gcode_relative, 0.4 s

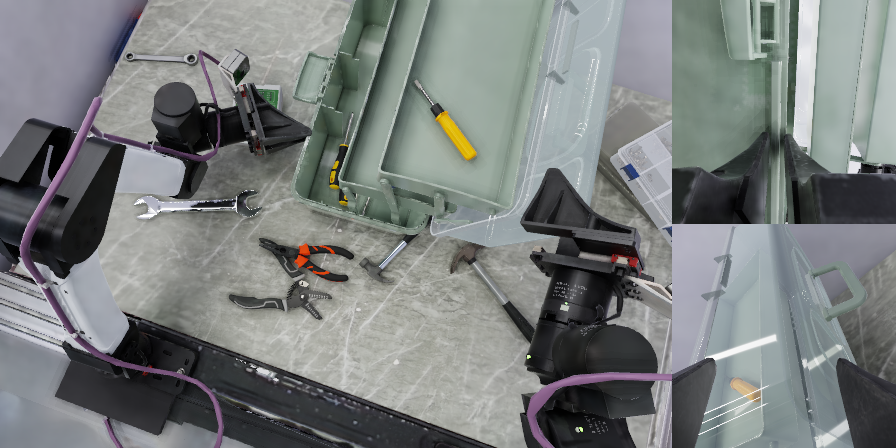R 372 -198 289, 100 -8 -2, -6 -67 -74, 89. L 425 158 107, 58 -81 -8, 2 -8 100, 11. Camera 160 16 763, 20 6 -98, 33 -95 1

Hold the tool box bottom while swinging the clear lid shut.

T1 G91 G1 X3.0 Y49.2 Z11.0 A-16.4 B-0.3 C0.2 S88.6
T2 G91 G1 X1.3 Y2.9 Z-0.6 A0.0 B-0.1 C0.4 S0.0
